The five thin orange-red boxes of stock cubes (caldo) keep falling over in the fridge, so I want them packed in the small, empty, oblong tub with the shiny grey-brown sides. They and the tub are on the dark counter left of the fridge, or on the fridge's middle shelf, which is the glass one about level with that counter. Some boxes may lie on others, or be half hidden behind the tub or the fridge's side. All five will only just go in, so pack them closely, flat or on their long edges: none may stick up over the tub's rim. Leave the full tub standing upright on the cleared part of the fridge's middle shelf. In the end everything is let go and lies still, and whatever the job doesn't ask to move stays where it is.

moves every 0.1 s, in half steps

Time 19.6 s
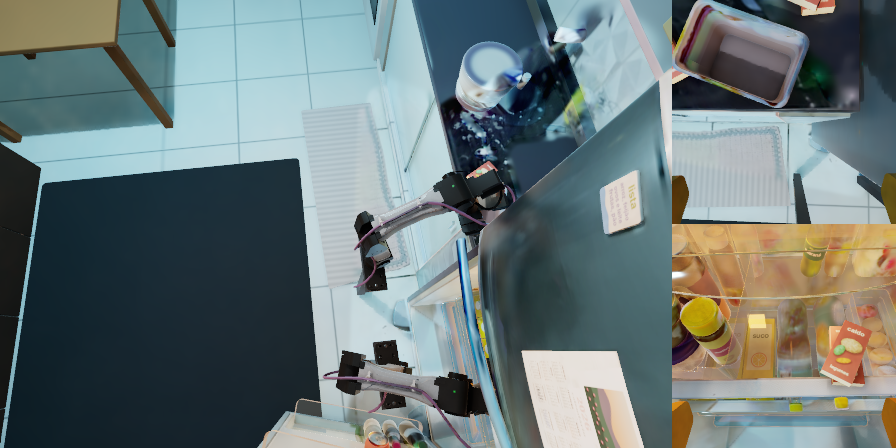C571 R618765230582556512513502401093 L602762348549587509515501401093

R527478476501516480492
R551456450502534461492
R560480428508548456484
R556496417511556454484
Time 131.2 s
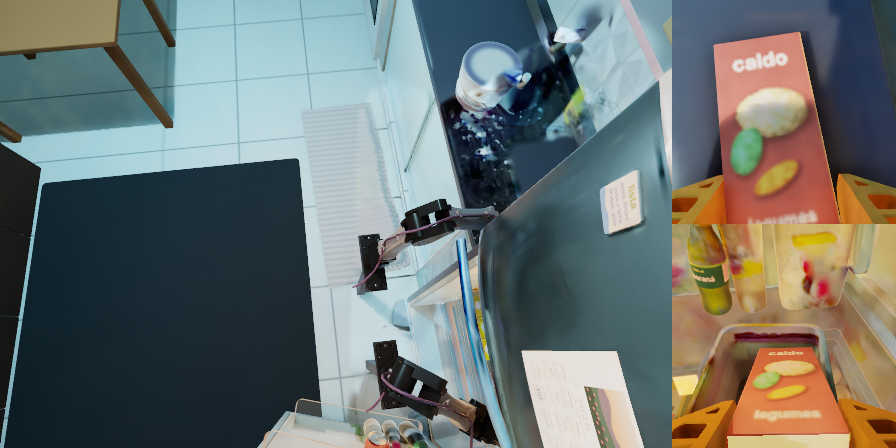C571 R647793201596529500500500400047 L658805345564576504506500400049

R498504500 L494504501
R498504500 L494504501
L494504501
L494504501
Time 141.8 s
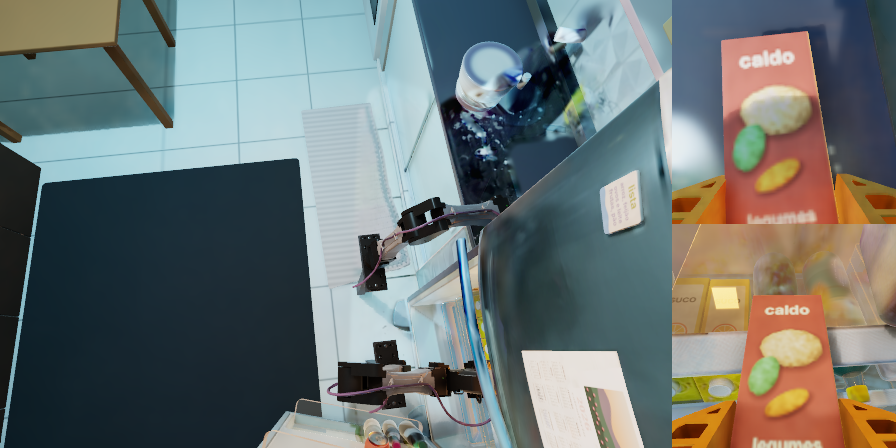C571 R621810231586551501506492400046 L656798347563577503505500400047

R478404526502476488490
R503368534508482485490
R526324537505484481490
R533298533504484475490
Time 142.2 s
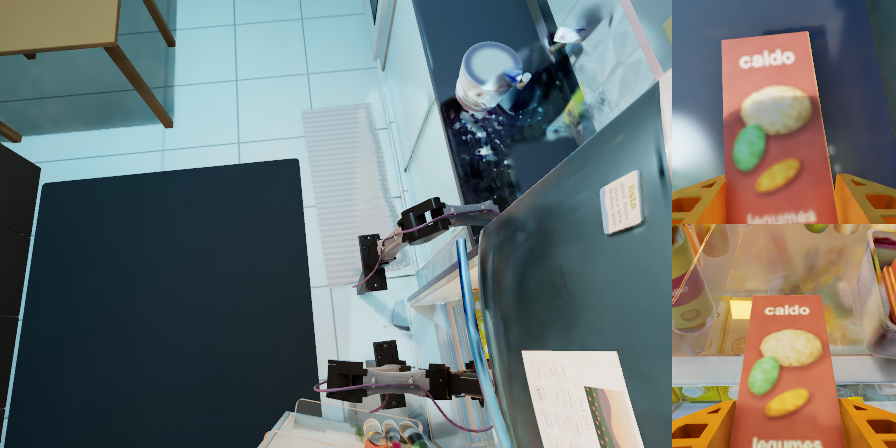C571 R620798233586550506511493401046 L656798347563577503505500400047

R529338492502494484490
R524386446499506492490
R513448399498516502490
R506478376497518507490
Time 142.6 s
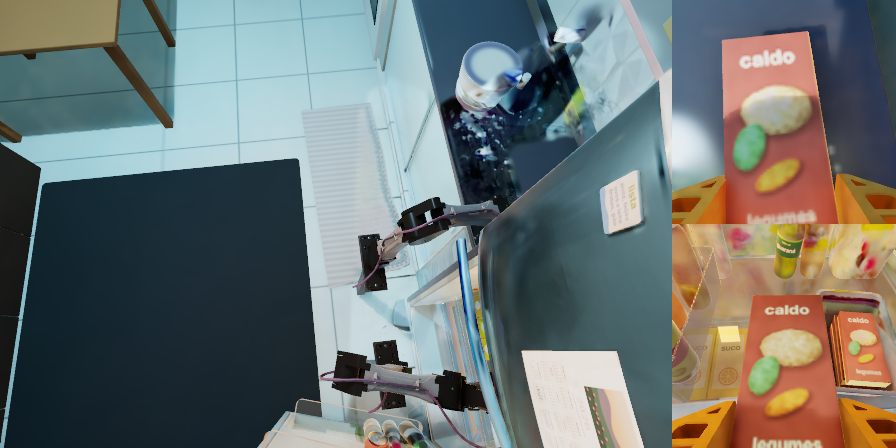C571 R624781222587549499502495400046 L656798347563577503505500400047

R497494375499516506490
R494496382498514502490
R518496431500498500490
R541500476502486502490
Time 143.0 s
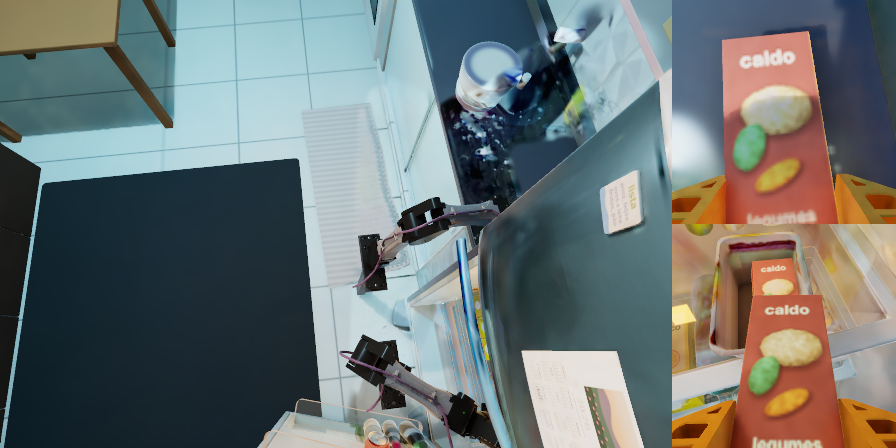C571 R621790203578561489487499401046 L656798347563577503505500400047

R557480502497480492490
R559456503491484483490
R549438505487486478490
R543430502486488474490
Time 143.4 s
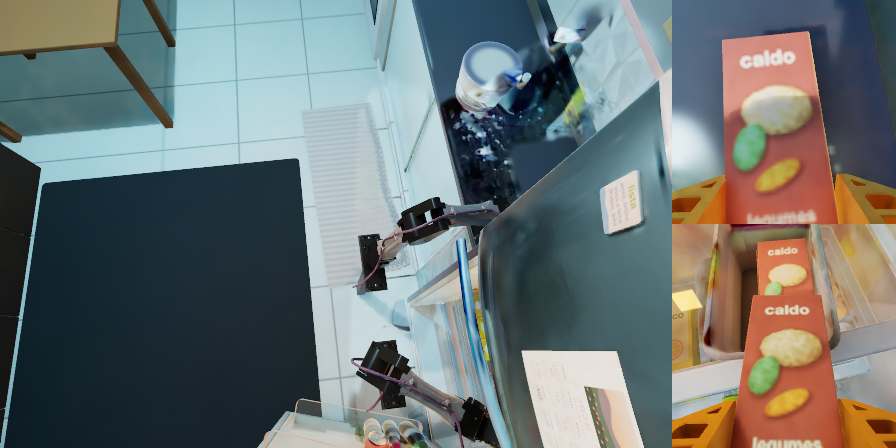C571 R625794203575566494491502400046 L656798347563577503505500400047

R538432496486490474490
R536434495486492474490
R536434495486492474490
R534434495486492474490
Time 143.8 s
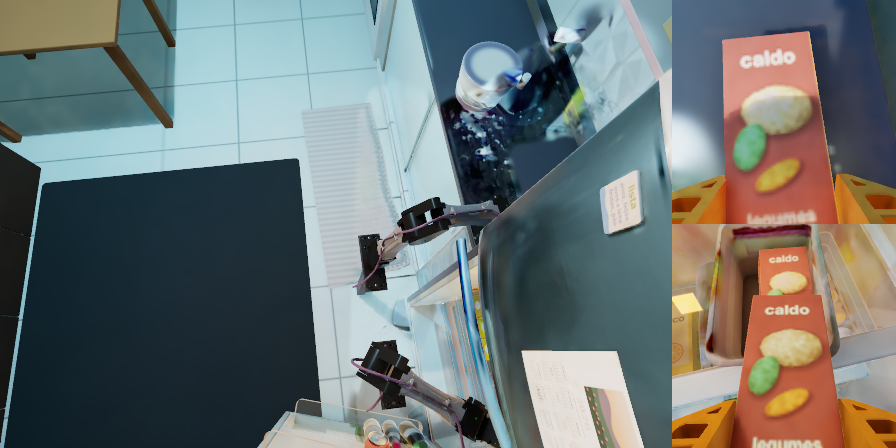C571 R626792203577564494492501400046 L656798347563577503505500400047

R530440497489492477490
R524454498491492481490
R514472502494494489490
R506488501497498494490
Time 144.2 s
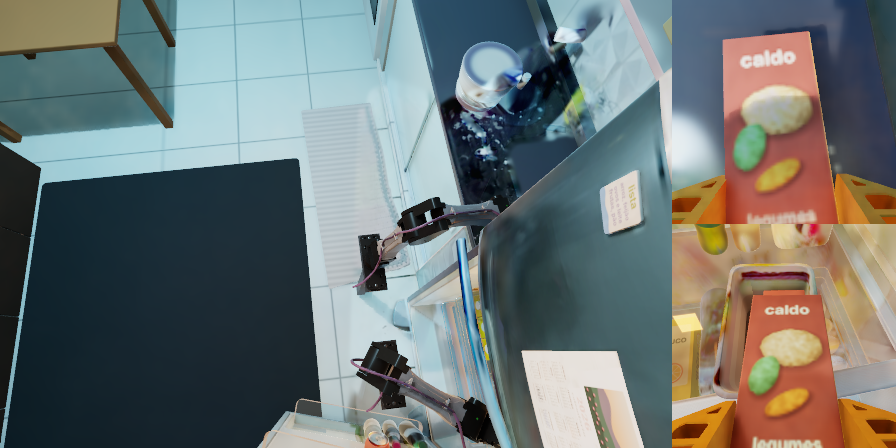C571 R629786203582557494495497400046 L656798347563577503505500400047

R502496502
hold
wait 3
R502506498502500500490
R506510497
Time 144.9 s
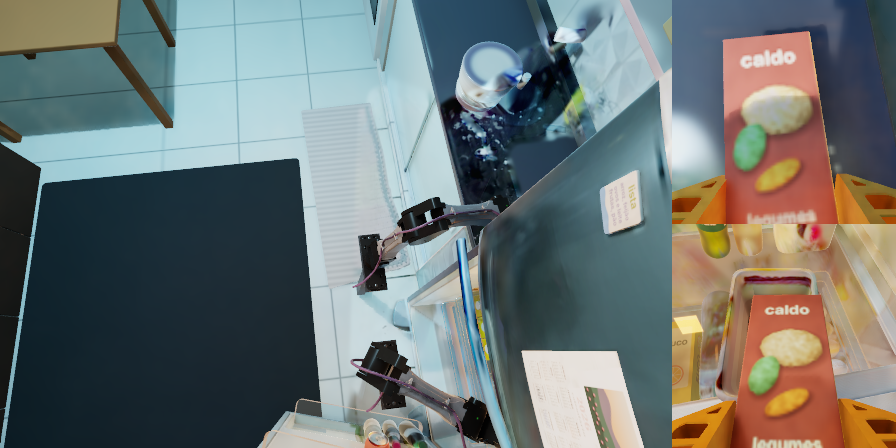C571 R630786203583556494495496400046 L656798347563577503505500400047

R510514499504498499490
R512522498
R510526500506498501490
R510528500506498501490
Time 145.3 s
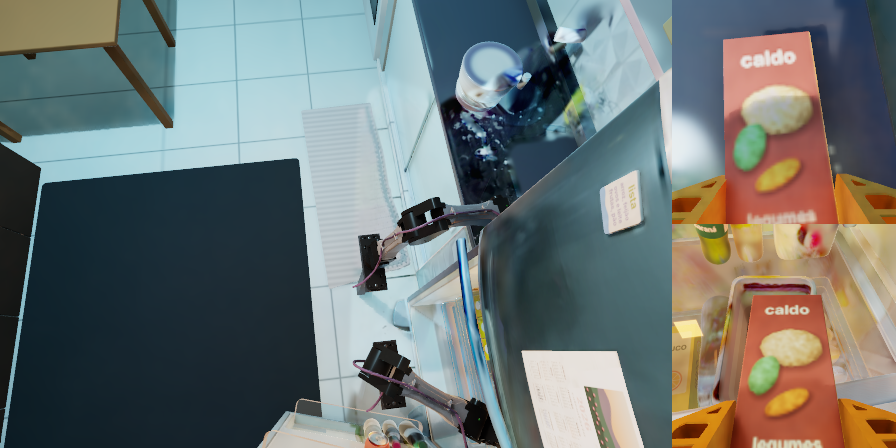C571 R632785203584554495496496400046 L656798347563577503505500400047

R510530500508498501490
R510536500509498503490
R510540500510498502490
R509542503511498504490
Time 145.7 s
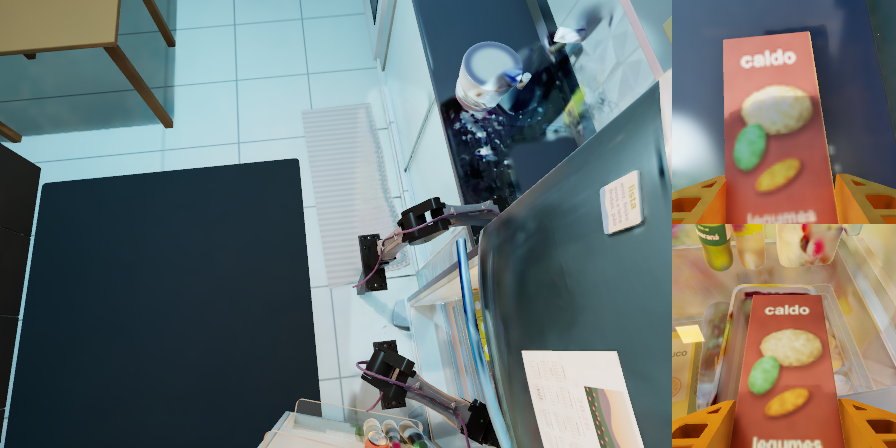C571 R634786202585553496498496400046 L656798347563577503505500400047

R509544503511498504490
R506540501511500504490
R508540501509500505490
R509540503509500505490
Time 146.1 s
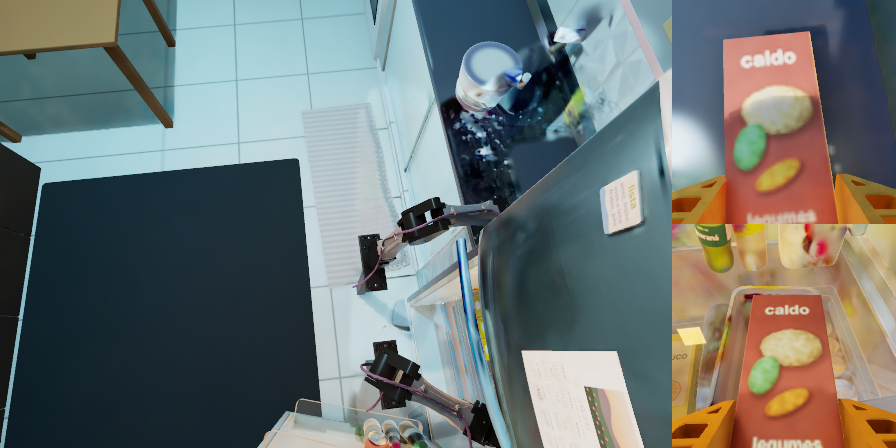C571 R636787202585552498499497400046 L656798347563577503505500400047

R510540502509500505490
R511540504509498505490
R513540504509498505490
R513540504507498505490
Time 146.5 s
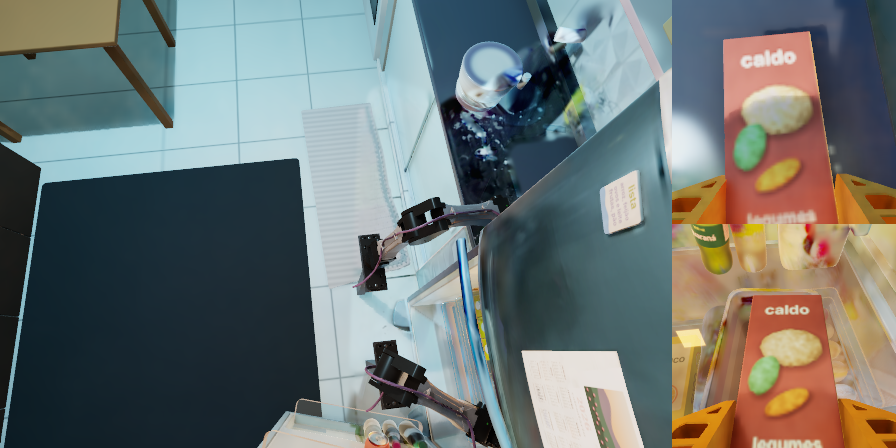C571 R639789202586552499500498400046 L656798347563577503505500400047

R513538506507498505490
R513534504507498505490
R512532502507500505490
R514530502507500503490
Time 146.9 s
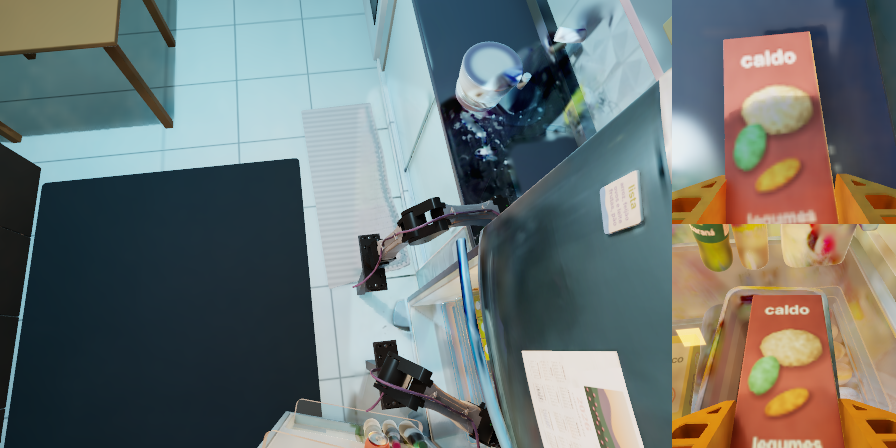C571 R641792202585552500501498400046 L656798347563577503505500400047

R516526502507500503490
R516522502504500501490
R512520500
R514516500
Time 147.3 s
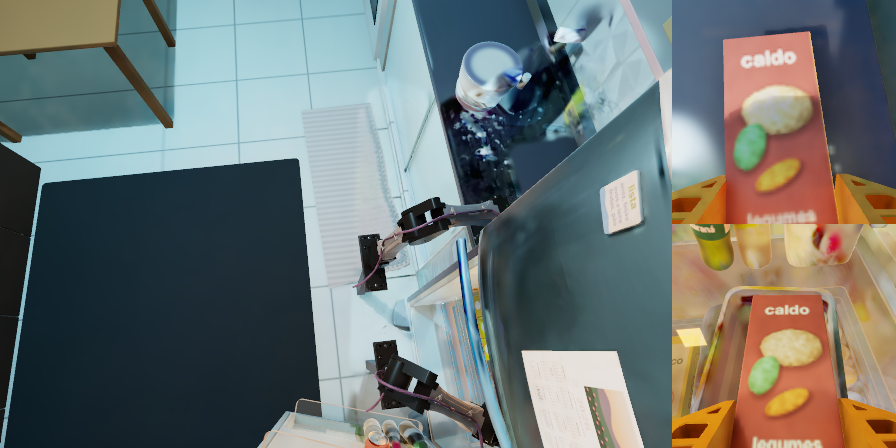C571 R643793202585552501502499400046 L656798347563577503505500400047

R516514498504500501490
R514516498
R510510497
R506506497
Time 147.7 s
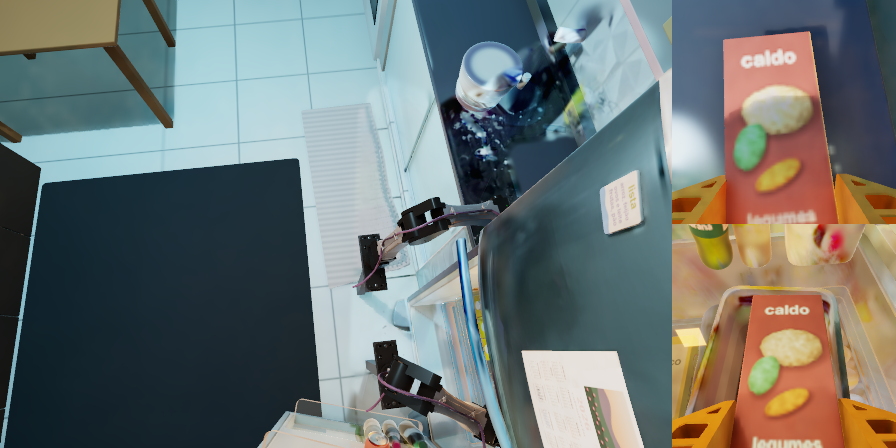C571 R645795202585552502503499400046 L656798347563577503505500400047

R506504499
R504506499
R504508499
R502508500
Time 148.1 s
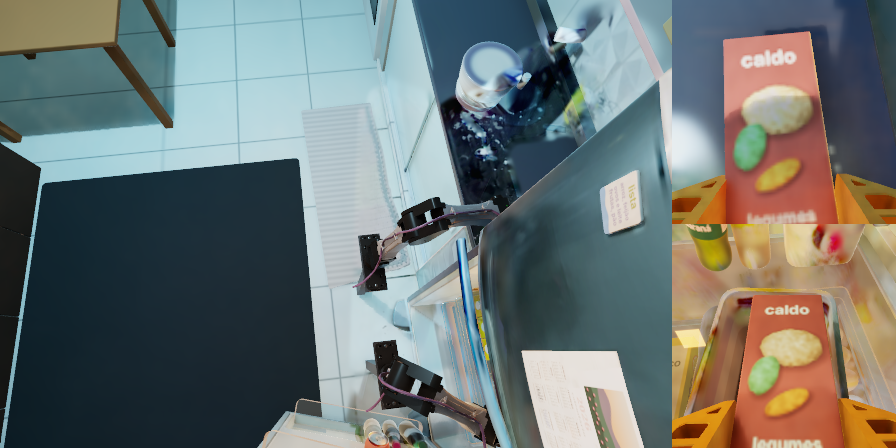C571 R645795202585552502503499400046 L656798347563577503505500400047

R502506500
hold
hold
hold
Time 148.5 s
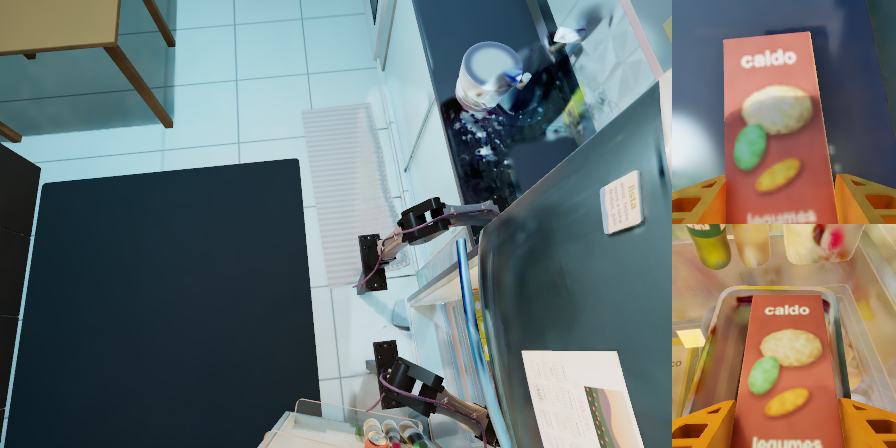C571 R645795202585553502502500400046 L656798347563577503505500400047

R500500500500500500514 L480488489498522498490
R500500500500500500513 L462476477497542496490
R500500500500500500510 L416470480497558496490
R498504500 L381462490499564494490
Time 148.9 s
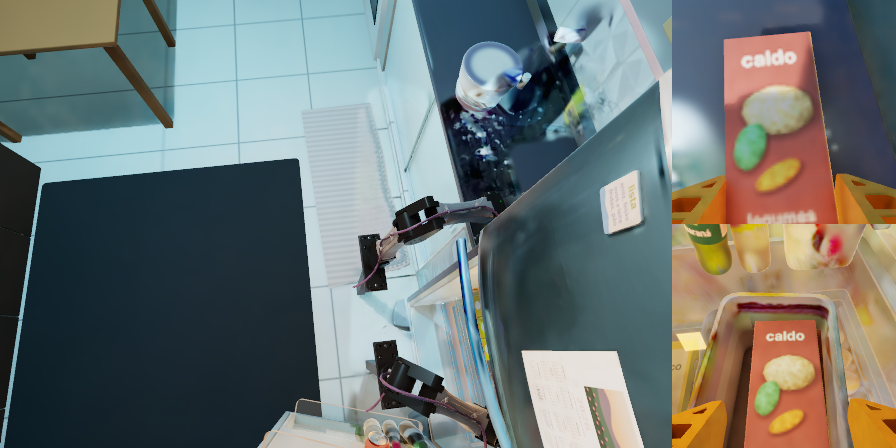C571 R646794202586552502502500400058 L648797347563577494492499400047

R496508501 L342478483496566501490
R496508501 L324496470495570507490
R480490513502494498492 L306516448489570518490
R463472526503486493492 L296526436484570527490
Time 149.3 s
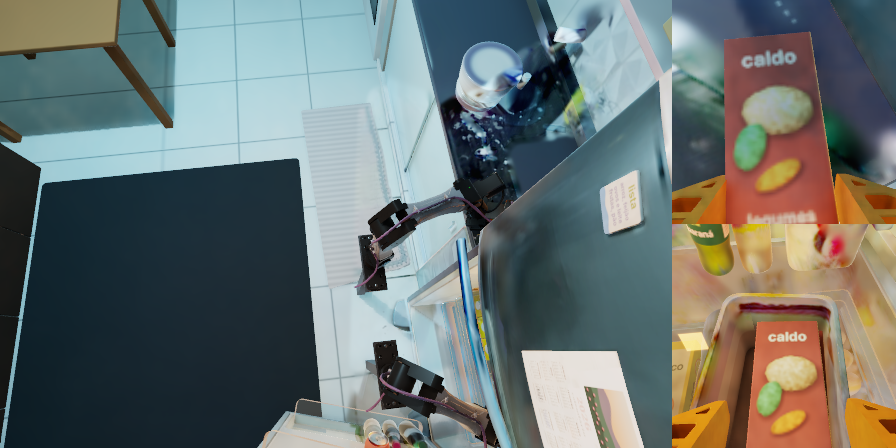C571 R646794202586551504504501400053 L621794349556580479468498405047

R424442522502486473492 L303520439486566528490
R387420517500488458500 L312508445490566528490
R353448516499490452500 L329500451492566526490
R349472529500486447500 L337498452492568526490
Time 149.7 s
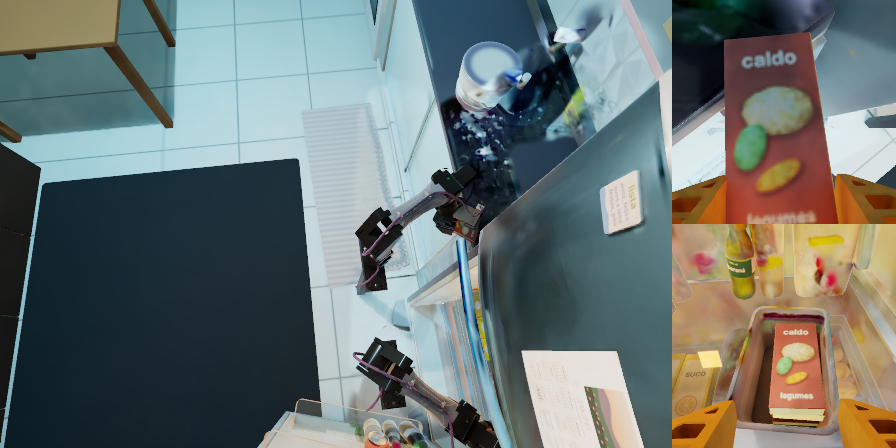C571 R629784203595532506506500400048 L595795347540586469447494415047

R354554550522490470500 L362500442484570517490
R362614565545496493500 L379500435477570508490
R421578579550492511500 L408520427473566494490
R472522581548486521500 L429540420465562483490
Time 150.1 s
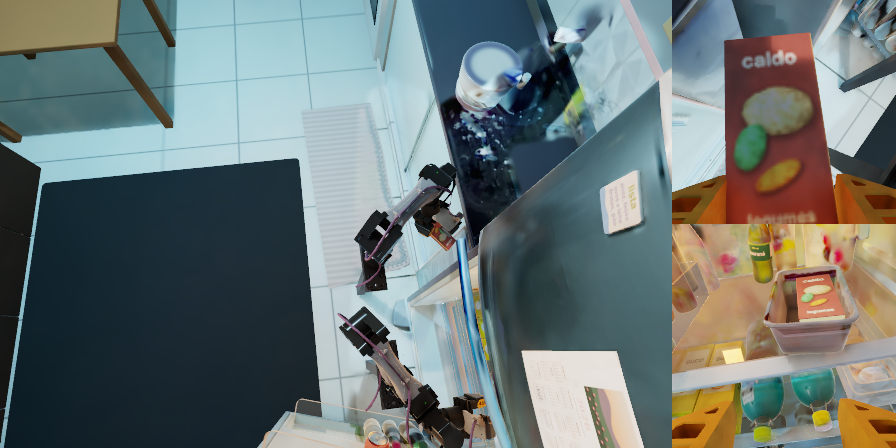C571 R610793211597523510507513401048 L579798343526586456426489434047

R512468595543476532500 L465552402461556469490
R524448604542472540500 L496552391459548456490
R517450611538474551500 L519534370454544450490
R507468612535476559500 L535514355452540449490
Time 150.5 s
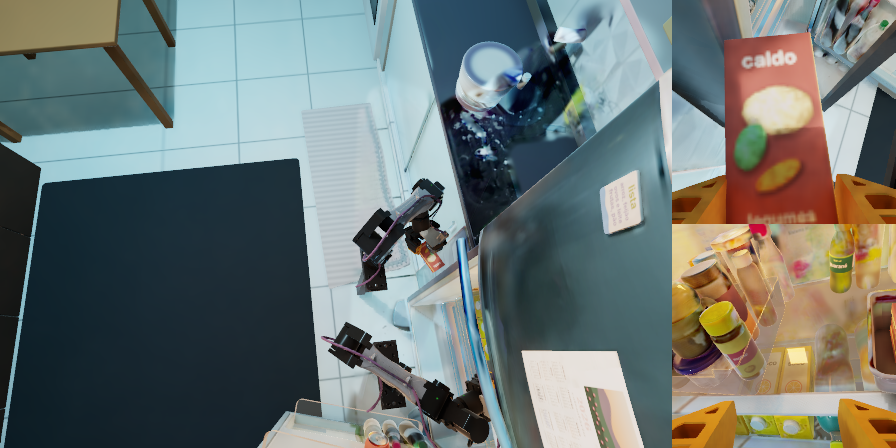C571 R616777230589529536528528408048 L575810327523574436410490457047

R487492625536466561500 L532498350450540451490
R470506636535458559500 L522490353449538457490
R449552619537462559500 L508488377454532466490
R434582601537466559500 L499488397458526474490
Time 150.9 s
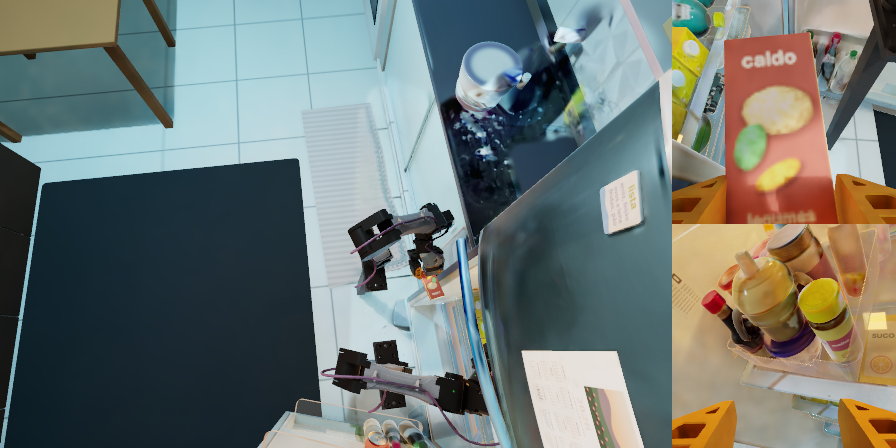C571 R614774252569539561541549423048 L577813307516558420402503482046

R417612579542472562500 L483490426464516491490
R404630575544474566500 L471490444471512506490
R386618578545470568500 L476486463477504511490
R379592581544468564500 L484484474479500511490
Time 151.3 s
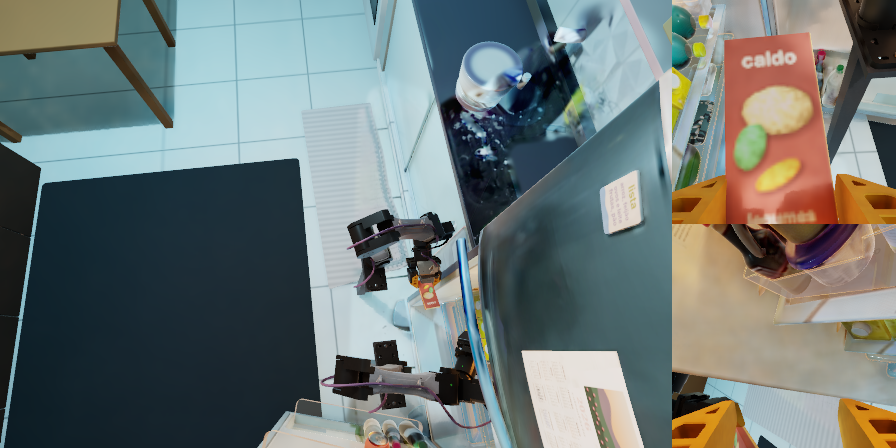C571 R604791262549543576533571438048 L574814300511552416401505490046

R378562577541466559500 L489484479481498509490
R380550573537464555500 L489484481483498509490
R391540557530470548500 L489484483483498509490
R403538543523474543500 L489484483483498509490
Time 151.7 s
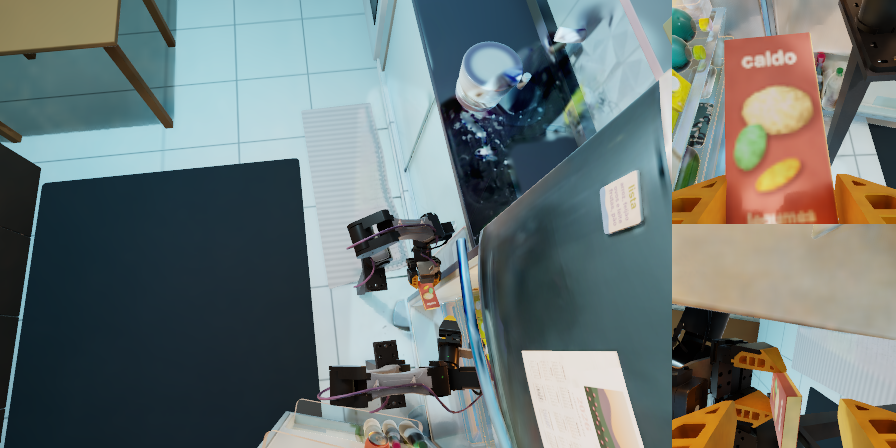C571 R587799274523537590523588458048 L574813300512551415401505490046

R433532524514484528500 L490484485485498508490
R457528513506490515500 L490488487487498510490
R473522506503494508500 L491490491491500509490
R478516503503496504500 L491496495495500509490
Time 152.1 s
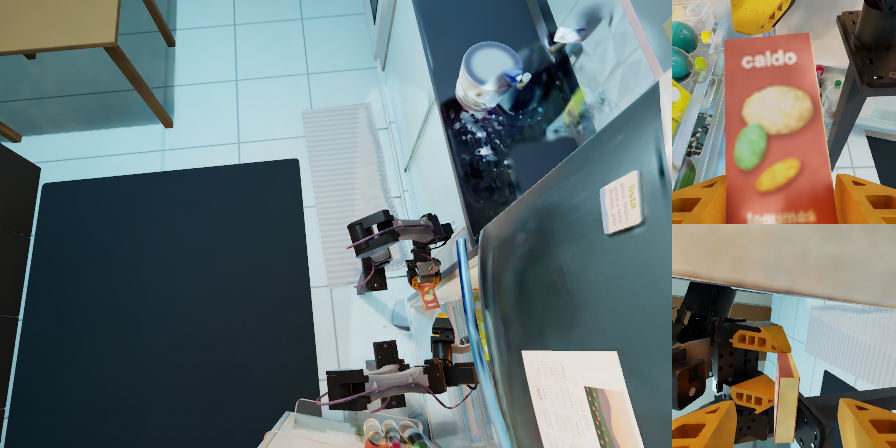C571 R583801277516535592519591462048 L573812298511546412401503489046

R482514503 L493498497497500507490
R482514501
R482514501501496506500
R480516501501496506500
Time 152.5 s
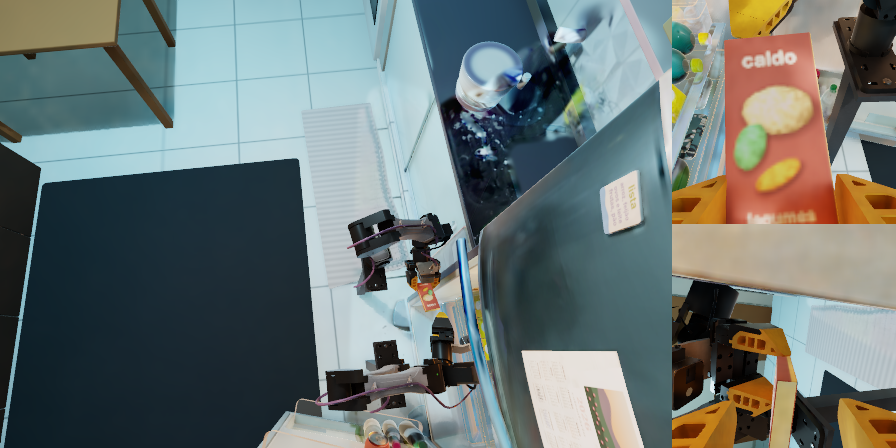C571 R582801277516534592519591463048 L573811298510545412401500489046

R482512501501498506500
R486510500
R490504500
R494504499
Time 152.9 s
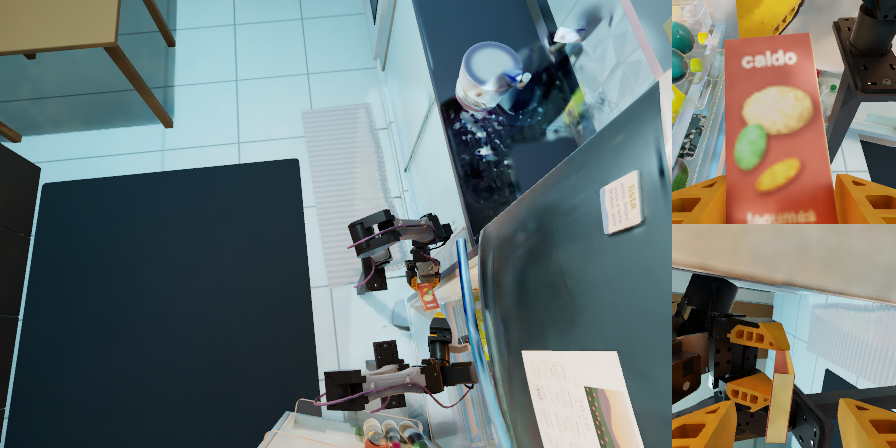C571 R581802277515534593519591464048 L573811298510545412401500489046

R496504499
R498504500
hold
hold
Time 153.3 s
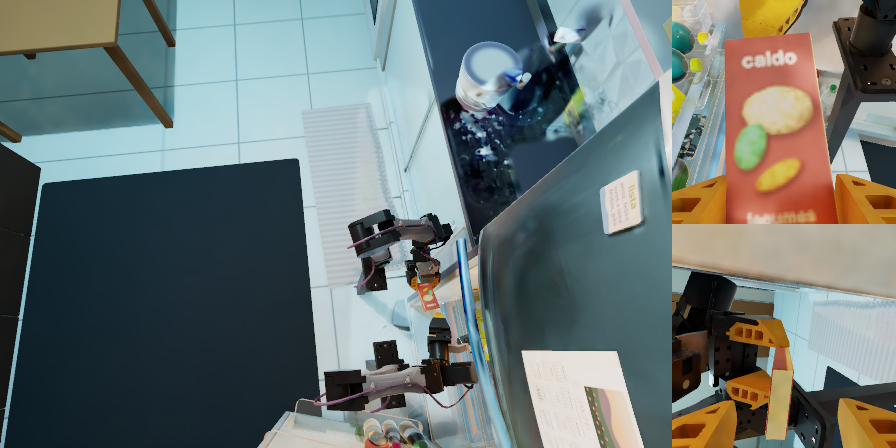C571 R580803277515534593518591464048 L573811298510545412401500489046

hold
R501502506500496502500
R502500514499492504500
R504498524499486508500
R508496529499484508500
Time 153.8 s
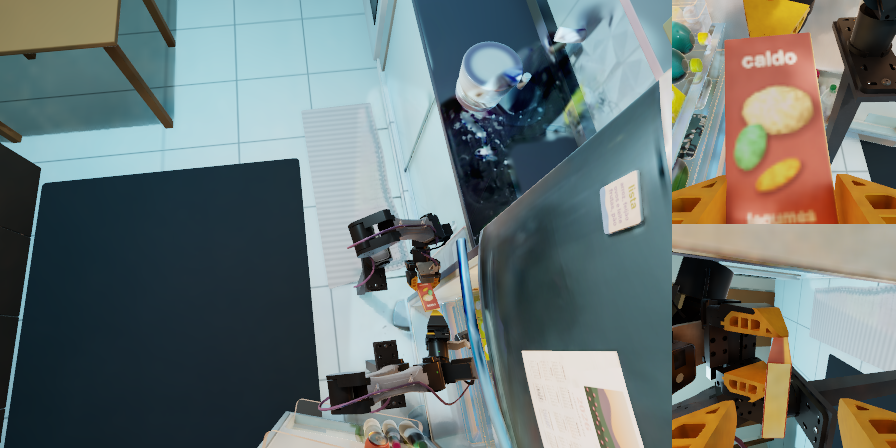C571 R578804279509535593516592464048 L573811298510545412401500489046

R516490536499484508500
R520482541501484504500
R521484543501484504500
R520490541501486506500
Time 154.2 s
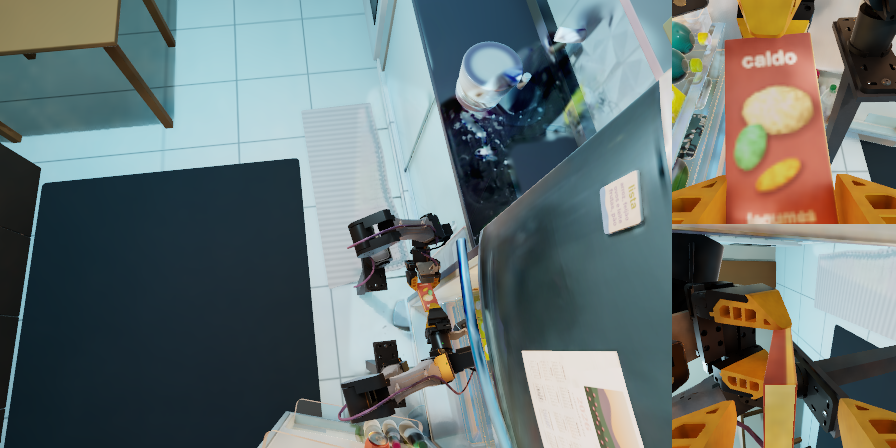C571 R576806285491537592509593464048 L573811298510545412401500489046

R516496536499490508500
R513502530499492508500
R515494522
R522488515
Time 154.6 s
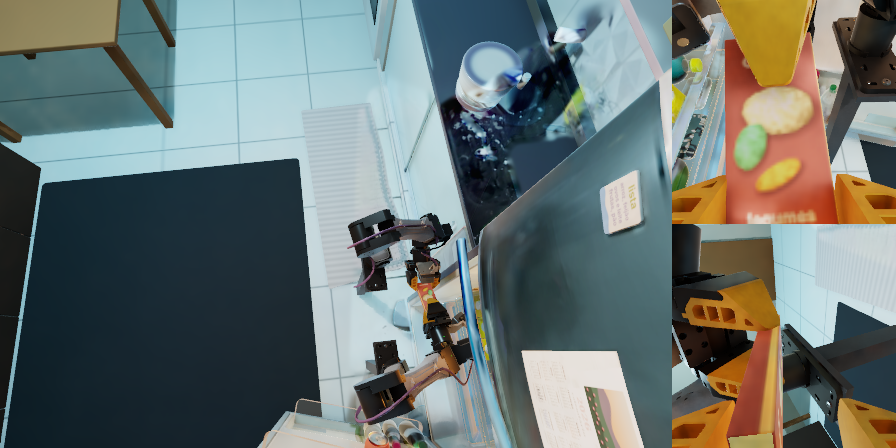C571 R574809288482538591502592462048 L573811298510545412401500489046

R526482510503502493500
R524482511503502491500
R524482509503502491500
R522484509503502491500
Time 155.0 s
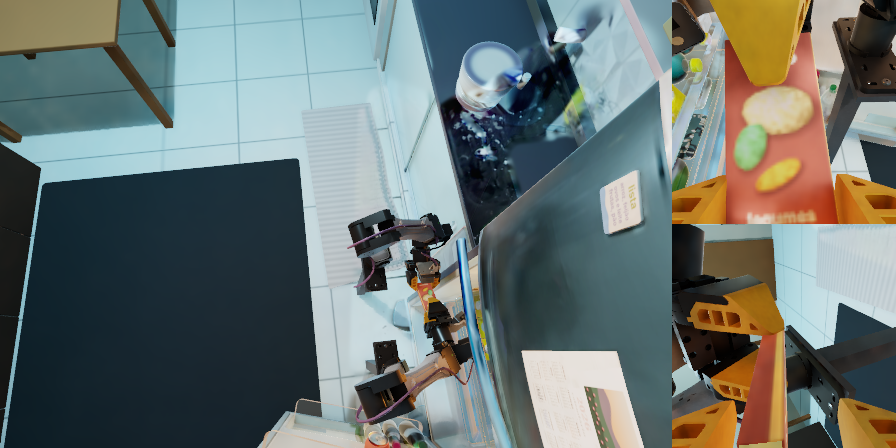C571 R575809289483538591503593462048 L573811298510545412401500489046

R519486507503502493500
R513492504
R506498501
hold
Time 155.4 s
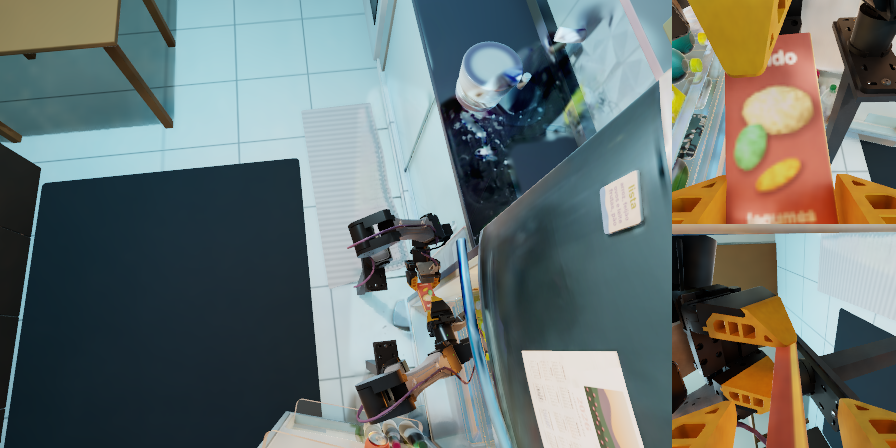C571 R577807290484537592505593464048 L573811298510545412401500489046

hold
hold
R502500500498500500492
R502500500498500500492
R500502500498502500484
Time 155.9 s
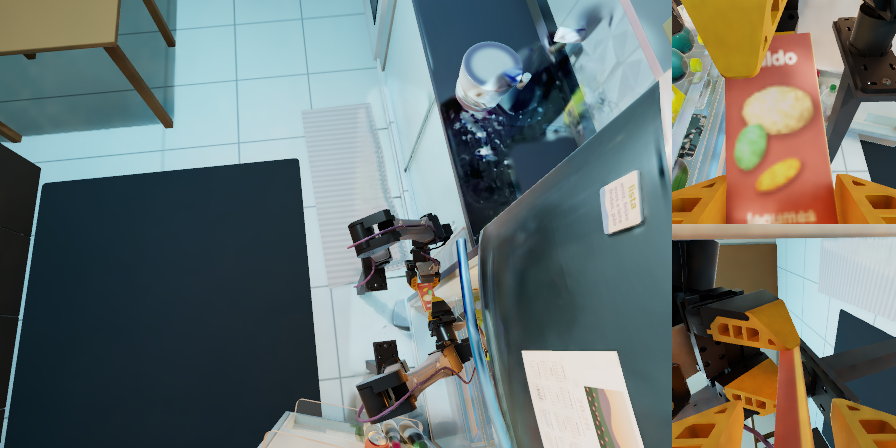C571 R578807290484537592505593464037 L573811298510546412401500489046

R498504498498502500484
R497506496498502500484
R496504499498500500484
R496504499498500500486
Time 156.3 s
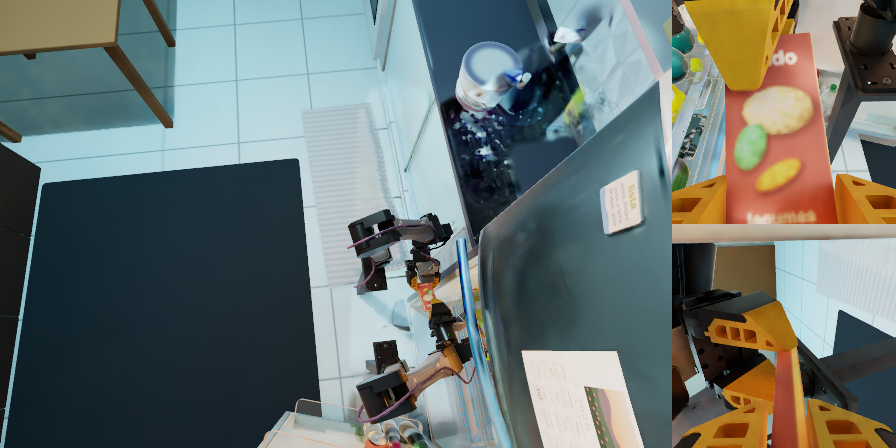C571 R578807290485538591505593462013 L573811298510546412401500489046

R496502499500500500489
R494500499502498500491
R496500499502498500493
R496500499502498500495
R496500499502498502495
R496500499
R496500499
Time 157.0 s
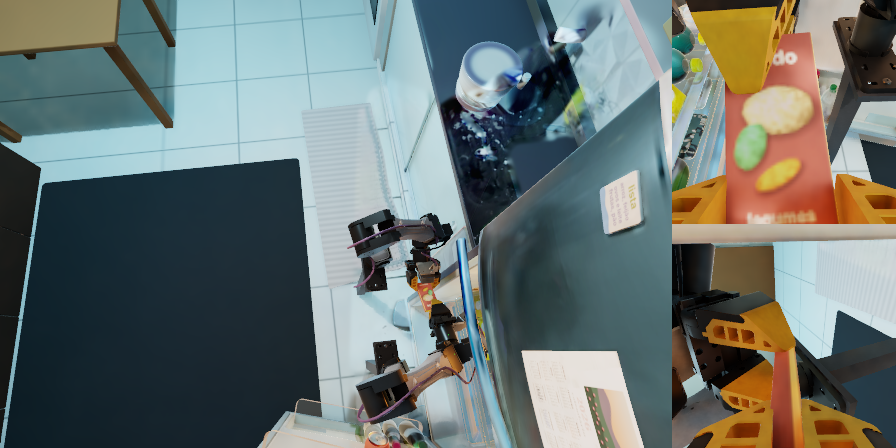C571 R578807290485538591505592462008 L573811298510546412401500489046

R496500499 L500500500500500500525
R494500499 L500502500500500500525
R494500501 L500500500500500500517
hold
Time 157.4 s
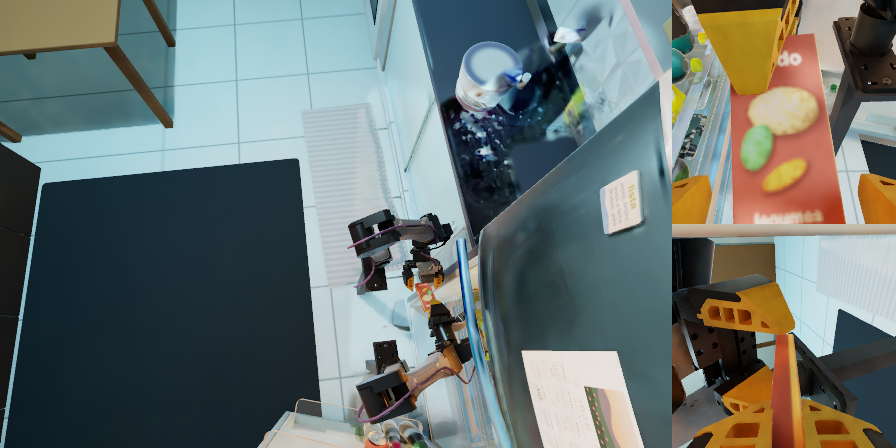C571 R578807289484537591505593463008 L573811298510546412401500489070

hold
hold
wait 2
R508504489497496482492 L500508514500494512500
R515508476495492464492 L498514527499488522500
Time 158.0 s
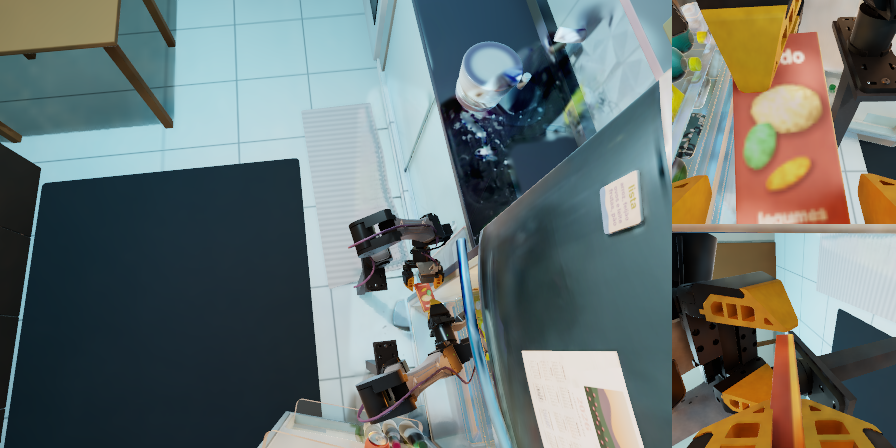C571 R577808289484537591509593464008 L573812298510546412401498488070

R526502447487504466492 L492518540497480537500
R543492423480520475492 L487514546496478543500
R562480414478532459492 L480506543492482544500
R570472415479536439492 L477498538490486542500
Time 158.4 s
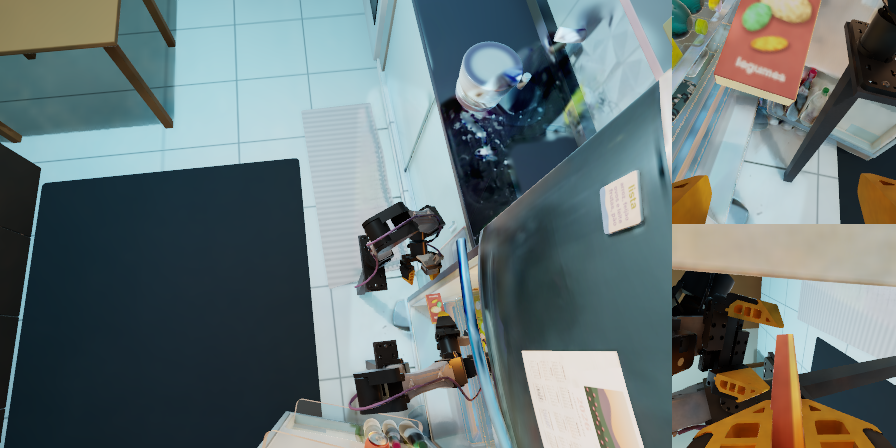C571 R585806278503543590520588457008 L572816305512545412406476475070

R567466419478536424492 L478490528491490532500
R570464417478540418492 L479488519490494526500
R569468411474542423492 L483486511493498517500
R571468404472546423492 L489486506494502511500
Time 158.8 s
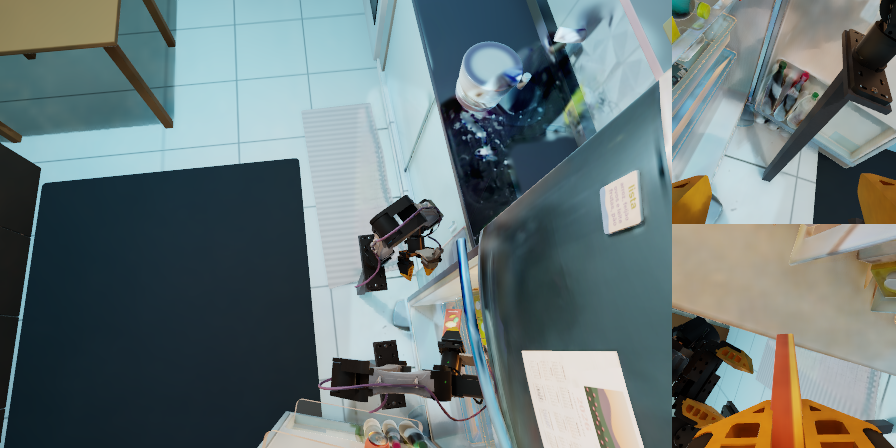C571 R593800267534542584539575447008 L570817309512544411411465471070

R574460398471550426492 L492486501497502507500
R571454392471554426492 L492486501497502505500
R566444389467556428492 L494486501497502505500
R564436385463558429492 L494486501497502505500
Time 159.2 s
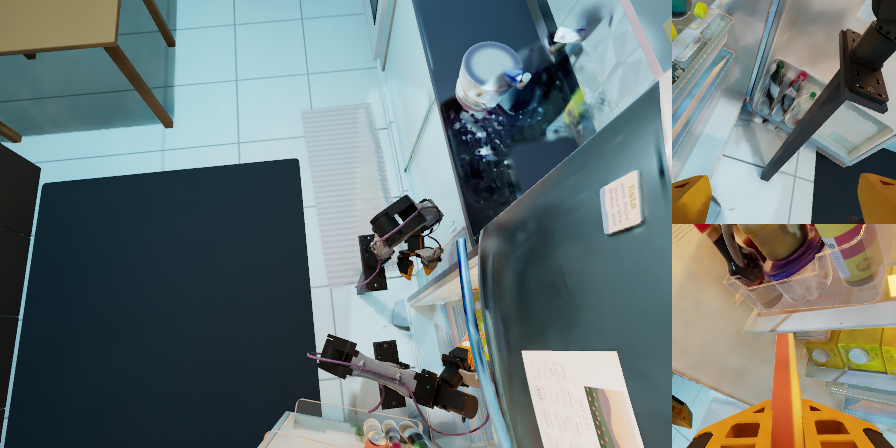C571 R602794251570531564544551426008 L570816309511543411411465472070

R561428380455562430492 L494488501
R560426372449568431492 L496492501
R559420366446572439492 L496496501
R560416360447574445492
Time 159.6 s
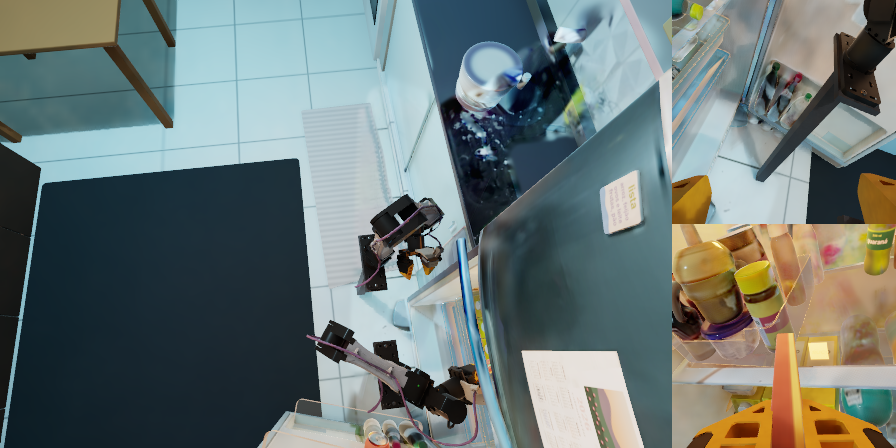C571 R609787235591519536532523408008 L569815309510542410411463473070

R556398362448576447492
R552390365450576449492
R537374373453576446492
R524354379455576442492
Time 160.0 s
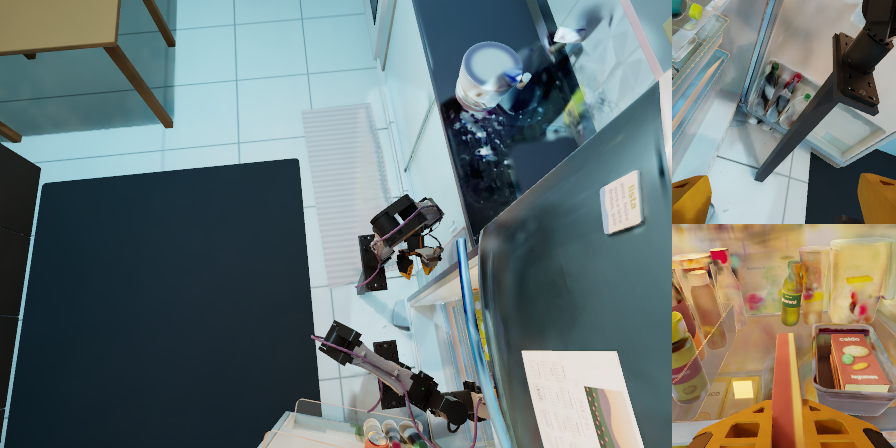C571 R616779220600508506506501400008 L569815309509542410411463473070

R533368408462562451492
R544390433472548462492
R554430457485530478492
R556460469492520489492
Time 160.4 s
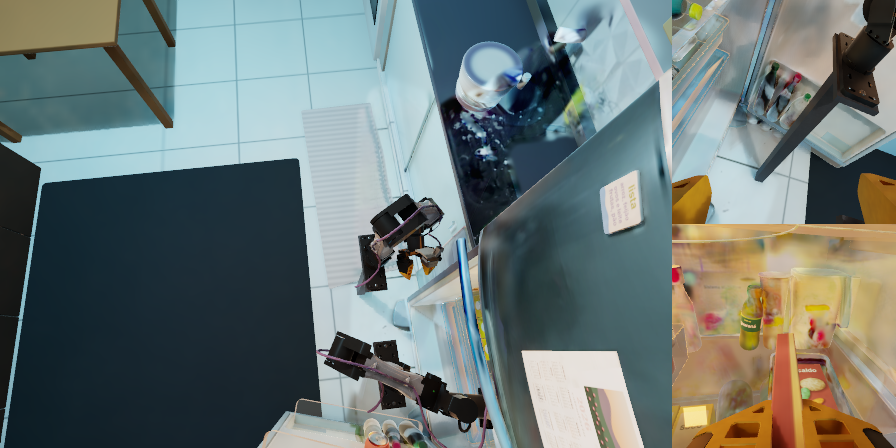C571 R624776214600504493493492401008 L569815309509542410411463473070

R541476480497514494492
R533484489500508498492
R518464487499508492492
R512452484496510486492
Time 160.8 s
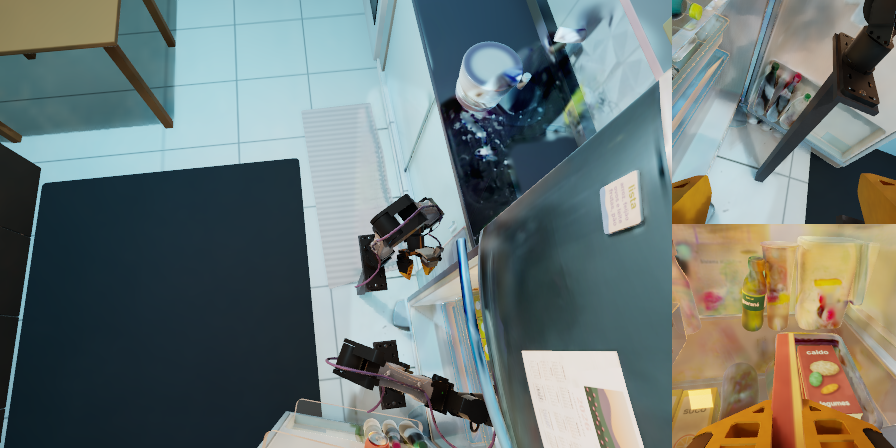C571 R628782215599512494495494400008 L569815309509542410411463473070

R509448482496512486492
R507452481496512486492
R507452481496512486492
R507452481496512486492
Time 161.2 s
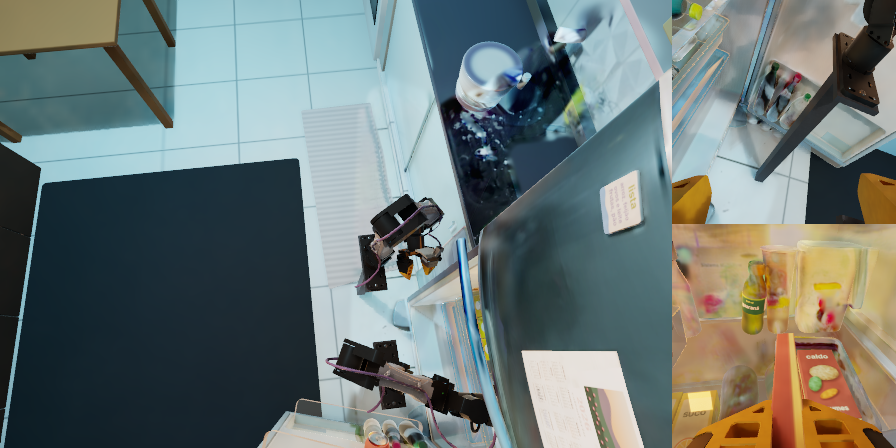C571 R628781215599511494495493400008 L569815309509542410411463473070

R507458483496512486492
R504470485499510490492
R502482490499506492492
R501484494499504494492
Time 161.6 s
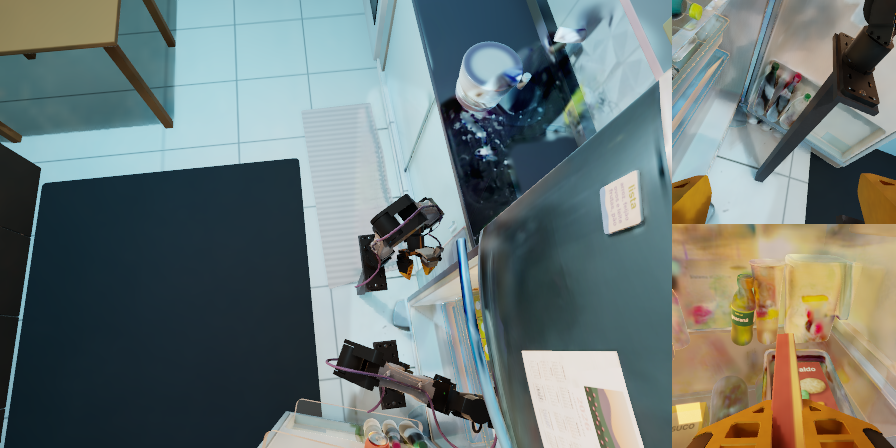C571 R629778213599508490490492401008 L569815309509542410411463473070

R502486498
R500492500
R500496502
hold
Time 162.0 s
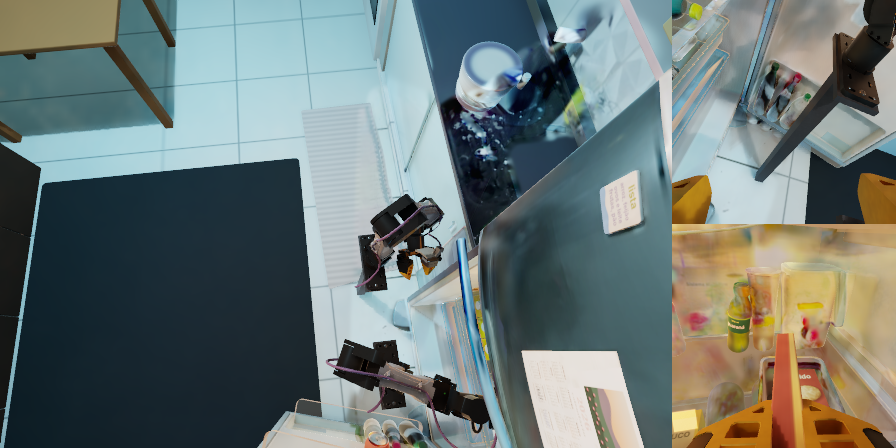C571 R629776212599506488489492401008 L569815309509542410411463473070

hold
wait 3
R510508500503498504492
R522514501503496508492
R538520500504494512492
